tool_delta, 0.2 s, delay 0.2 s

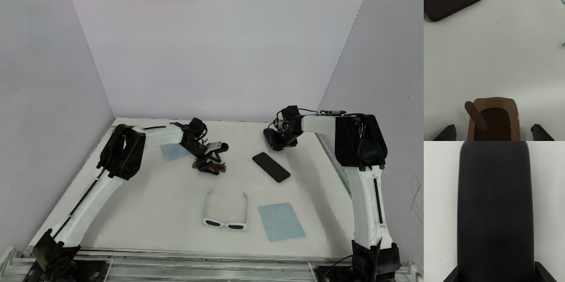R 325 648 720, -8 88 47, 99 0 16, 60. L 34 653 585, 72 67 -16, -15 -7 -99, 70. Camera 674, 1 66 75, 100 -2 0

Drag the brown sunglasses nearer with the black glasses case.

R497500502500499500460 L499501501500499500499
